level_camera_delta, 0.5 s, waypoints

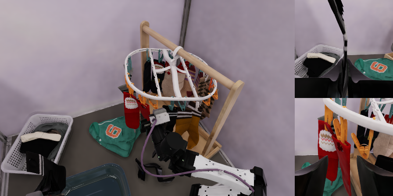R -3 609 463, -32 -19 93, 95 -1 32, 50. L -352 661 240, -27 -33 90, 96 -5 27, 4. Camera 1013, -1 74 67, 100 1 0

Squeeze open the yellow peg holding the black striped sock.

R501499500500500500499 L476533495487492510496
